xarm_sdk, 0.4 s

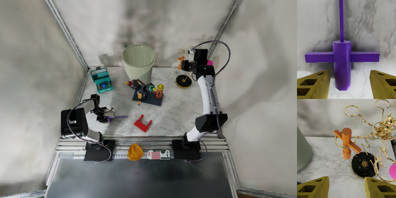R 447 -283 365, 81 4 -59, 5 -100 0, 39. L 203 291 16, -1 -27 -96, -100 -4 2, 45. Camera -172 -11 952, 51 -2 -86, 0 -100 2
right.set_servo_cartesian([447.1, -283.3, 365.3, 179.6, -53.8, 3.4])
right.set_gripper_position(360)
left.set_servo_cartesian([202.8, 290.9, 15.9, 178.9, -15.4, -87.2])
left.set_gripper_position(409)

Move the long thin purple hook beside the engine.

right.set_servo_cartesian([447.7, -283.3, 364.7, 179.6, -53.7, 3.4])
right.set_gripper_position(367)
left.set_servo_cartesian([211.1, 289.5, 13.8, 180.5, -15.0, -87.6])
left.set_gripper_position(413)
